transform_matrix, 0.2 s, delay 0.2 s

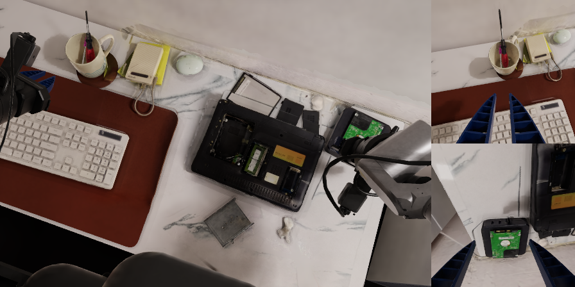R 448 -249 105, 18 1 -98, 17 98 4, 83. L 386 417 169, 60 -9 -79, -15 -99 0, 19. Camera 144 -34 1177, 22 7 -97, 32 -95 0
right matrix: -0.969 0.174 0.175 0.448 0.178 0.984 0.008 -0.249 -0.171 0.039 -0.984 0.105; gripper: 0.083
left matrix: 0.782 -0.150 0.605 0.386 -0.121 -0.989 -0.089 0.417 0.611 -0.003 -0.792 0.169; gripper: 0.019

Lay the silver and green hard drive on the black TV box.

done
